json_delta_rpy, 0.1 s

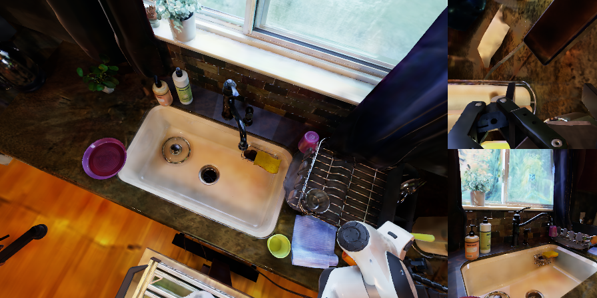R 411 -493 193, 1 -80 -60, -33 57 -75, 76. Camera 306 55 912, 31 13 -94, 41 -91 1

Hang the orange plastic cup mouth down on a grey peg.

{"arm": {"position": {"x": -2.4, "y": 15.2, "z": -13.4}, "rotation": {"roll": 0.7, "pitch": 4.7, "yaw": 6.3}, "grip": 0.84}}
